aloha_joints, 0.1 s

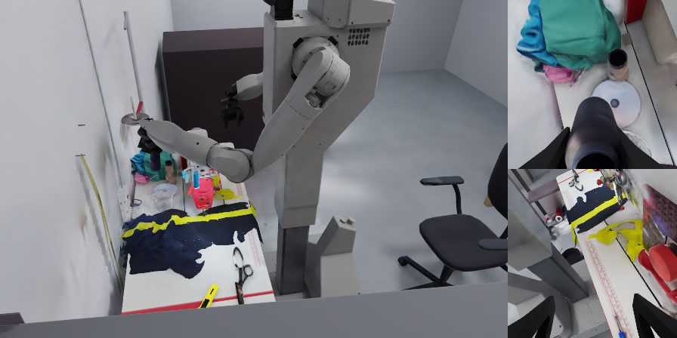R joints 46 -43 -24 95 -27 5 85, 223 -437 215, 14 89 -43, 90 -29 -31, 65. L joints 36 2 -46 -68 -33 18 71, 599 -201 245, 1 -54 -84, -95 27 -18, 34. Torso joints -100. Base. Camera 427 1339 1170, -14 -81 -56, -98 18 0
[0.628, 0.031, -0.805, -1.192, -0.581, 0.315, 1.241, 0.38, 0.804, -0.757, -0.425, 1.658, -0.471, 0.083, 1.482, 0.72, -0.100, 0.000, 0.000, 0.000]

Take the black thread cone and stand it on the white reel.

[0.654, -0.007, -0.816, -1.110, -0.581, 0.354, 1.269, 0.26, 0.772, -0.771, -0.396, 1.599, -0.405, 0.203, 1.489, 0.73, -0.100, 0.000, 0.000, -0.001]
